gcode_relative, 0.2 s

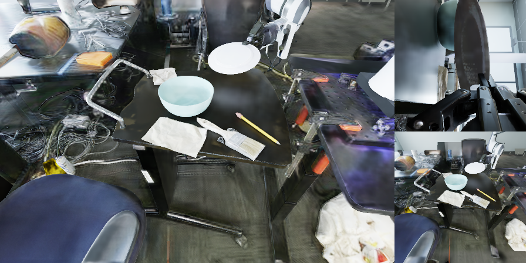R 356 -318 107, 66 75 -2, 2 1 100, 4. Camera 439 463 386, 10 -71 -70, -99 -13 -1

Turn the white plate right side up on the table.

G91 G1 X0.0 Y0.0 Z0.0 A11.3 B12.8 C1.1 S0.0
